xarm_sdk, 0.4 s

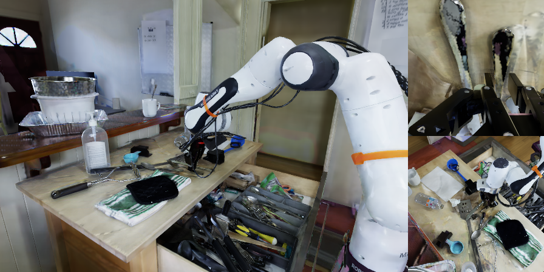R 681 -46 21, 20 4 -98, -20 98 0, 25. Camera 15 626 464, 64 -71 -30, -74 -67 2
arm.set_servo_cartesian([680.8, -46.2, 20.6, -179.9, 12.0, -168.7])
arm.set_gripper_position(244)

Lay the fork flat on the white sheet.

arm.set_servo_cartesian([691.4, -43.4, 15.3, -180.1, 13.8, -167.8])
